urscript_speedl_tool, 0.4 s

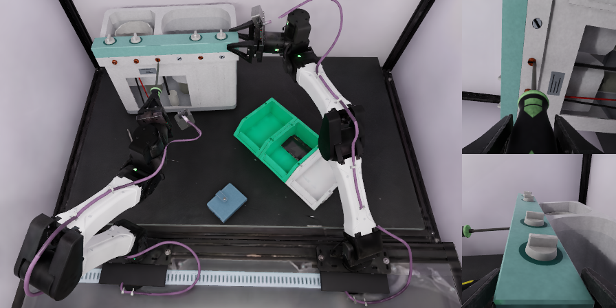R -1 643 715, -100 -3 8, 8 1 100, 57. L -207 686 528, -11 2 99, 12 99 0, 31. Camera 955, -1 88 47, 100 1 0

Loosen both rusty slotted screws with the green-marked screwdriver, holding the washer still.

speedl(in_tool([0.000, 0.000, 0.000, 0.00, 0.00, 0.00]), a=5) # right
rq_move(104) # right
speedl(in_tool([0.000, -0.001, 0.000, 0.00, 0.00, 0.00]), a=5) # left
rq_move(198) # left
